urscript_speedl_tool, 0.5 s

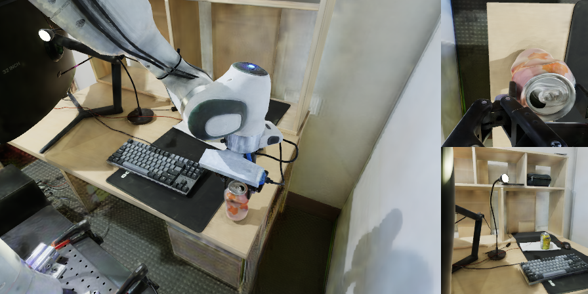R 43 519 438, -3 100 -2, -88 -2 47, 65. Camera 629, -1 64 77, 100 1 0

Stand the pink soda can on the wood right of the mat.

speedl(in_tool([0.001, 0.000, 0.005, -0.01, 0.00, 0.00]), a=5)
rq_move(69)
